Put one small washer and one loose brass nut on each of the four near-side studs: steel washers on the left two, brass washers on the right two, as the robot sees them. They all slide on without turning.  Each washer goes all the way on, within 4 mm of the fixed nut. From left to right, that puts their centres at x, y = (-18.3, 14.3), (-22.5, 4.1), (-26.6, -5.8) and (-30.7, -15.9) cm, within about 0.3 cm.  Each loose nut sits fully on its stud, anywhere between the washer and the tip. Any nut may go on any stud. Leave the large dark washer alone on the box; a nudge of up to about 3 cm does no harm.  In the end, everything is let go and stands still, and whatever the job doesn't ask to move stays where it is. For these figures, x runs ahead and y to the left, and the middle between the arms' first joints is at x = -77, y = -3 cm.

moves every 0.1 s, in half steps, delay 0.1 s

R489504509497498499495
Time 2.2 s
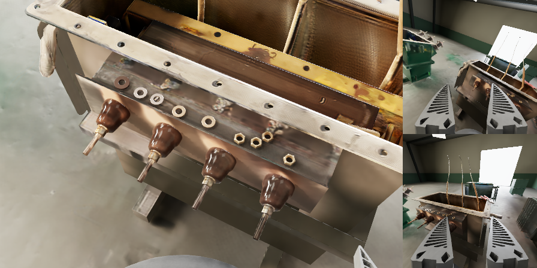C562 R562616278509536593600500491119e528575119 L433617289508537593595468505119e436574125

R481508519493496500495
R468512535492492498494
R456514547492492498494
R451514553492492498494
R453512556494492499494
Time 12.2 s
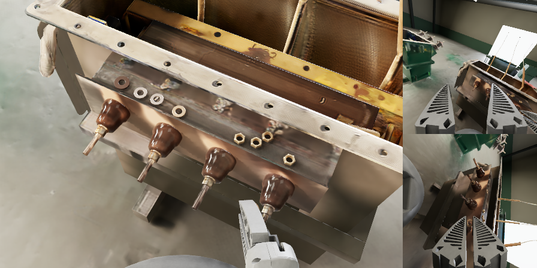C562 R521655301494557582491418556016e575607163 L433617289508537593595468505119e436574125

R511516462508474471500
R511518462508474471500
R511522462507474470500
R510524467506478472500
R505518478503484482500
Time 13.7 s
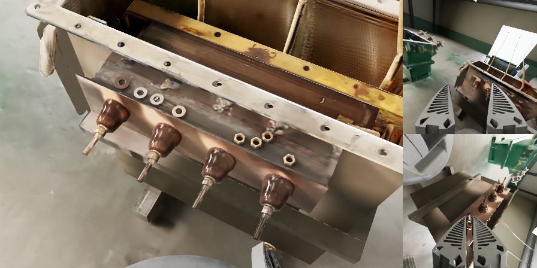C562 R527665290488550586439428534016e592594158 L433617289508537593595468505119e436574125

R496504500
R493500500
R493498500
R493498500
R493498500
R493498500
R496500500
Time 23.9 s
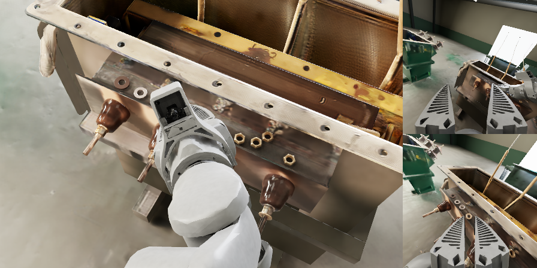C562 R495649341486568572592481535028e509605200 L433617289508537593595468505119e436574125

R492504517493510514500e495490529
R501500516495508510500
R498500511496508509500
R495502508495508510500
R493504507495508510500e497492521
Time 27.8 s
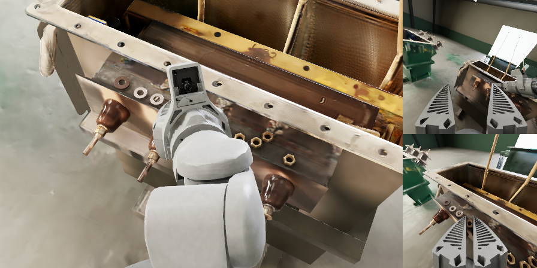C562 R494654349485570569598500522016e505600210 L433617289508537593595468505119e436574125

R496502498500498500495
R496502498500498500495
R496502498500500500507
R496502498
R498502497
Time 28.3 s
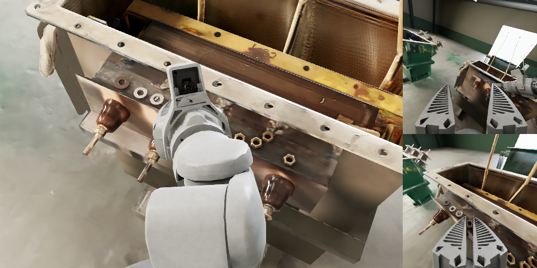C562 R494654349485570569598500522016e506600210 L433617289508537593595468505119e436574125

R498502497
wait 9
R497494499
R497484499
R497478488502492492500
R496474479508486483500e540534484
R513484475513484475500e555544472
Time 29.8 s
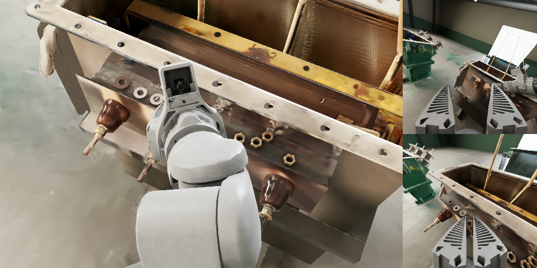C562 R491650347484569570596495528016e510603208 L433617289508537593595468505119e436574125

R517494470513480473500
R515498467512478471500
R517498468514478470500
R517500468514478470500
R516498469514478470500e552522459
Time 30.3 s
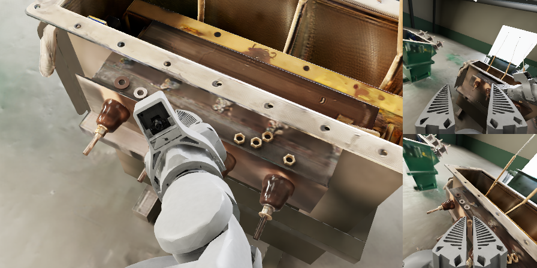C562 R492650338485565574584469544016e525612200 L433617289508537593595468505119e436574125

R515496471514478470500e547518458
R503500467513476473500
R508500469512476471500
R511500469512476471500
R513498473512476471500e552506467
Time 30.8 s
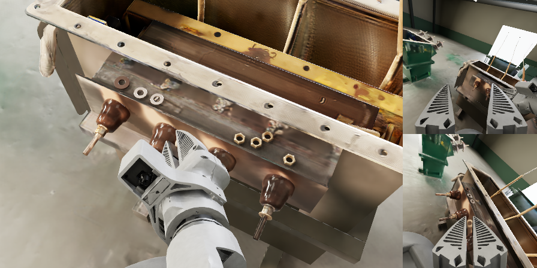C562 R494651329485561578562445556016e540616192 L433617289508537593595468505119e436574125

R511498472512476471500e547502465
R501504464509474470500
R507504467509476470500
R511502472511476469500
R509498473511476469500
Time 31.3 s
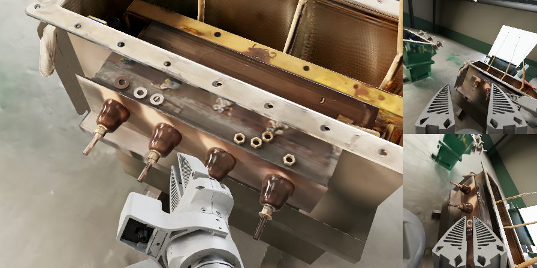C562 R496653321484560579536429561016e553617186 L433617289508537593595468505119e436574125

R510500475511478469500e547492484
R510500475511478469500e542490485
R505508466508478469500
R508508469510478467500
R509506473510478467500
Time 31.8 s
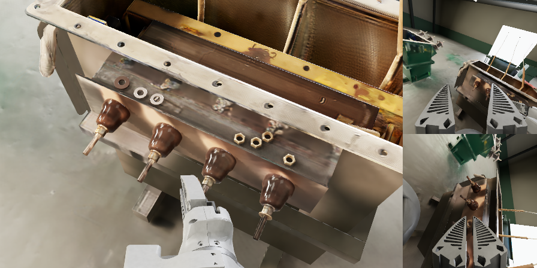C562 R498656313485558580502419559016e566614183 L433617289508537593595468505119e436574125

R507506474510478467500
R507506474512480466500
R508508476513480468500
R508516476511480469500
R508516479511482469500
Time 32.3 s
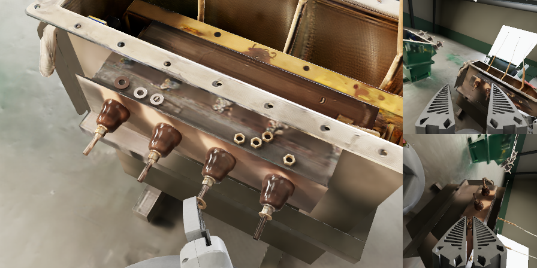C562 R501659305487555583466419548016e575611181 L433617289508537593595468505119e436574125

R503510486506488480500
R500510493506490484500
R498508497508488483500
R498510497506490484500
R497504499506492487500
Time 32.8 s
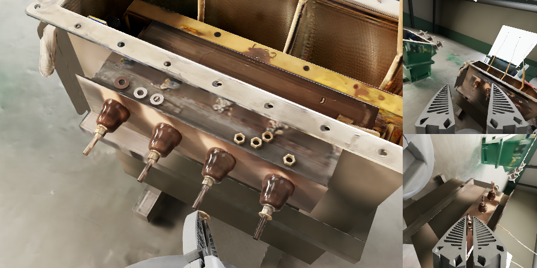C562 R502664302488553584449424540016e579609180 L433617289508537593595468505119e436574125

R494504499504492491500
R494502502505492490500
R495502503509492487500
R493504504507490486500
R490502504505492490500
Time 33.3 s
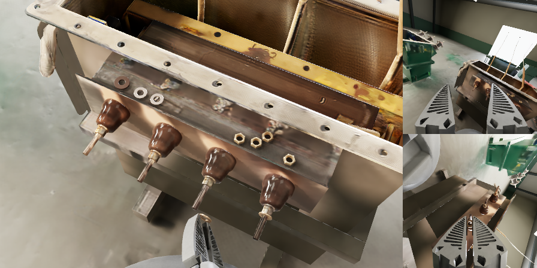C562 R502667301488551585439429535016e579609180 L433617289508537593595468505119e436574125

R493496504504496495500
R494494502
R494492502
R494492502
R492492503
R494494502
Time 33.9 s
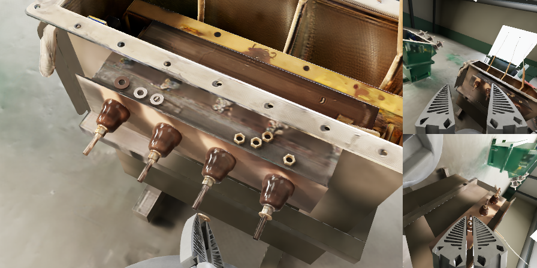C562 R502667302489550586437430533016e579609180 L433617289508537593595468505119e436574125

R496496500
hold
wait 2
R492508503
R487516506
R492512505
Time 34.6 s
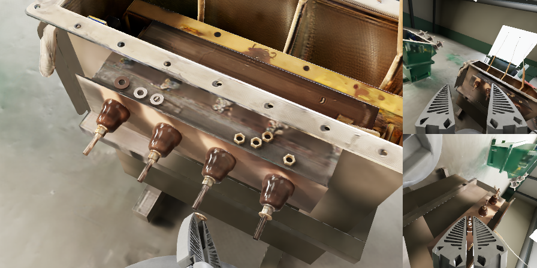C562 R501667302488550586437430532016e578610181 L433617289508537593595468505119e436574125

R493510507
R493512507
R492514505
R494512502
R495510503
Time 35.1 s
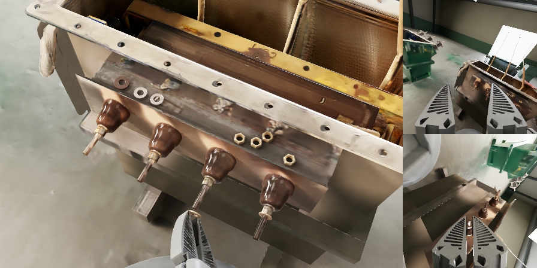C562 R499669304488550586436430532016e575611182 L433617289508537593595468505119e436574125

R497512507
R498510504
R499506503
R500506504
R503506505
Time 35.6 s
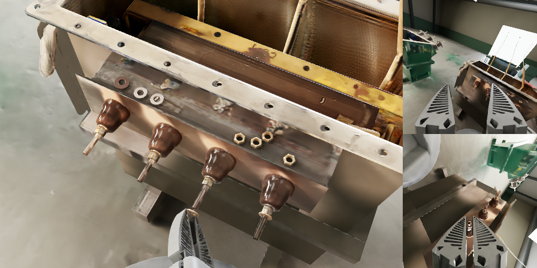C562 R498670305488550586437430532016e574612182 L433617289508537593595468505119e436574125

R503504505
R505504504
R504504502
R504504502
R504504502
R504504502
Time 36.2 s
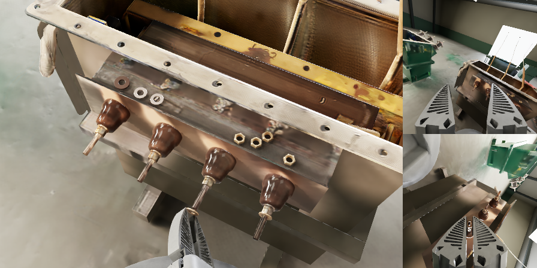C562 R498671305488550586437430532016e574612183 L433617289508537593595468505119e436574125

R504502502
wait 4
R501500502
R500500504
R503500508
R503500508
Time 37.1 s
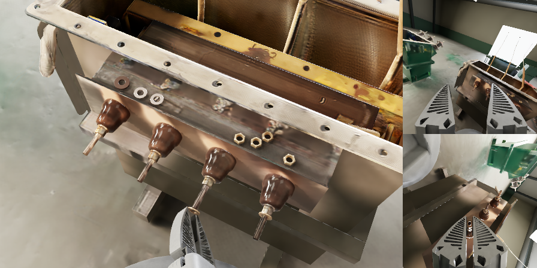C562 R498671306488550586437430532016e574612183 L433617289508537593595468505119e436574125

R503500508
R504500507
R503500505
hold
hold
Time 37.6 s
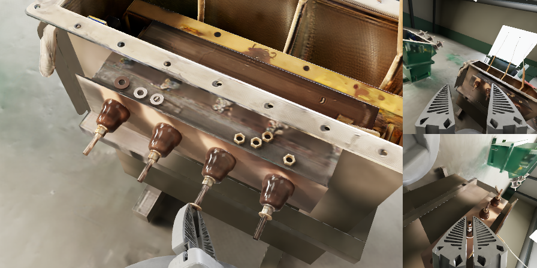C562 R499671307488550586437430532016e575611184 L433617289508537593595468505119e436574125

hold
R503500508
R507500515
R510498520
R510500520
R510500520
R509500518
